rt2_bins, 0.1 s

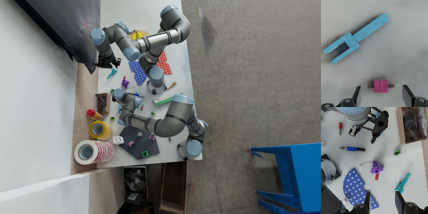R 269 -402 392, 1 0 -100, 87 -50 0, 39. L 302 -211 41, -3 5 -100, -83 -56 0, 62. Camera 219 244 1429, -11 -24 -96, -91 42 0

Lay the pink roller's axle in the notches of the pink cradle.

0 128 128 128 128 128 128 139 128 128 127 128 128 128 73
